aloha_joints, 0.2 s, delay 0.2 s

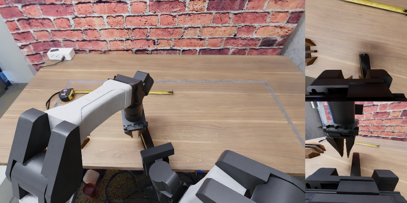R joints 51 118 38 65 31 8, 344 48 9, 92 32 -22, 33 -94 1, 34. L joints -22 118 98 -57 -11 -33, 388 105 67, 27 10 -96, 23 -97 -4, 20. Camera 26 22 624, 69 3 -72, 3 -100 -2
[-0.384, 2.066, 1.715, -0.997, -0.198, -0.585, 0.27, 0.899, 2.065, 0.663, 1.138, 0.548, 0.135, 0.46]

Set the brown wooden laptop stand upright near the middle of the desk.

[-0.279, 1.957, 1.689, -0.991, -0.088, -0.197, 0.26, 0.830, 1.820, 0.596, 0.978, 0.512, 0.123, 0.00]
